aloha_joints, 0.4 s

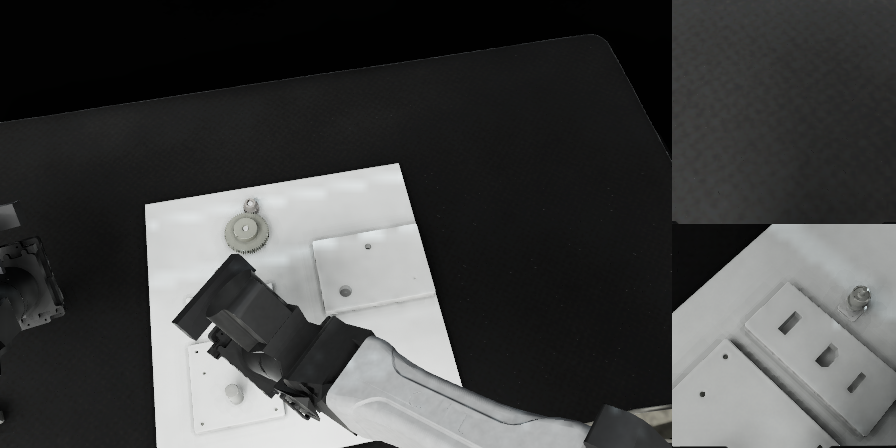R joints 41 110 74 -18 0 0, 338 45 46, 44 38 -81, 66 -75 0, 10. L joints 8 117 77 -10 1 1, 485 314 28, 64 7 -77, 10 -99 0, 28. Camera 145 -1 763, 44 -10 -89, -22 -98 0
[0.132, 2.046, 1.349, -0.181, 0.020, 0.026, 0.37, 0.718, 1.917, 1.286, -0.320, 0.005, -0.005, 0.13]

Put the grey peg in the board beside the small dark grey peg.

[0.132, 2.046, 1.349, -0.181, 0.020, 0.026, 0.38, 0.722, 1.929, 1.310, -0.305, 0.000, -0.003, 0.00]
